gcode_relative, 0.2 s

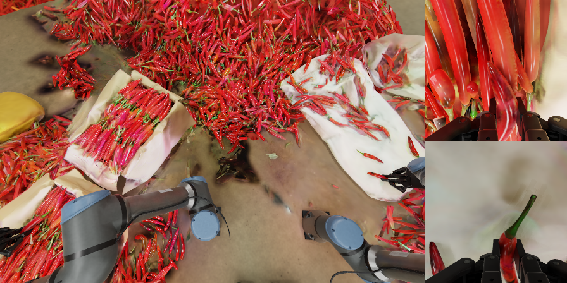R 247 -641 47, 17 34 -92, -89 46 0, 17. L -44 982 241, 37 -20 -91, 48 88 0, 21. Camera 98 248 1024, 31 2 -95, 4 -100 -1

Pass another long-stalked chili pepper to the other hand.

T1 G91 G1 X0.0 Y0.2 Z3.3 A0.0 B0.0 C0.0 S17.4
T2 G91 G1 X0.0 Y0.0 Z0.4 A0.0 B0.0 C0.0 S34.5
